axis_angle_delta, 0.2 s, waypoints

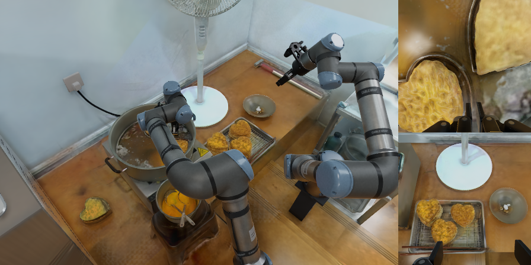R 373 -429 548, 49 -2 -87, 0 -100 3, 87. L 651 1 277, -1 0 -100, 69 -72 0, 10. Camera -78 540 1390, 45 -44 -78, -69 -72 0

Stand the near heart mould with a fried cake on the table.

left position: 0.0 0.1 -1.1; rotation: -0.04 -0.01 1.00 0.4; gripper: 1.1
